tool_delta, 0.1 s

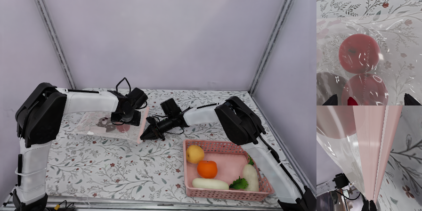R -78 623 513, -89 38 -27, 41 91 -5, 0. L -163 585 597, -21 78 58, 97 26 0, 80. Camera 668, -1 64 76, 100 1 0

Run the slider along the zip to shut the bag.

R488503501498500504500 L487505510496493499501
